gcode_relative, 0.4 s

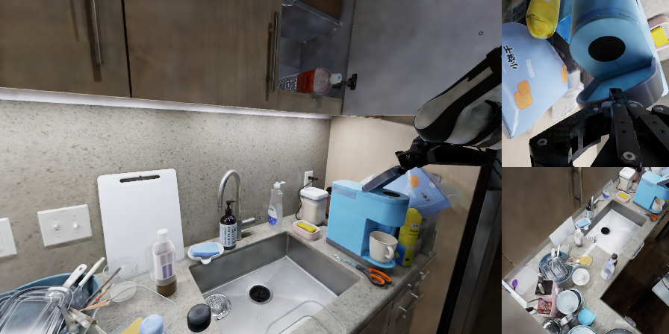R 563 -300 399, 57 -27 -77, 43 90 0, 0. Camera 165 462 540, 89 -41 -21, -41 -91 3

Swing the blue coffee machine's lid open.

G91 G1 X-11.5 Y6.0 Z0.9 A-0.1 B-0.1 C-0.1 S40.0
